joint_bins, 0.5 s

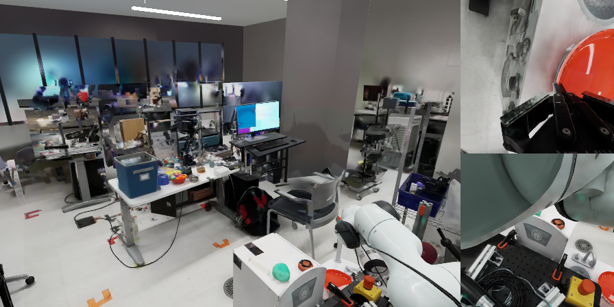R joints -21 83 -31 -84 98 135 -42, 429 -439 -330, 36 12 -92, 88 28 38, 3. Camera -160 690 781, 81 -50 -31, -53 -85 0

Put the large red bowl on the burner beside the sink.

129 128 128 127 129 129 127 69
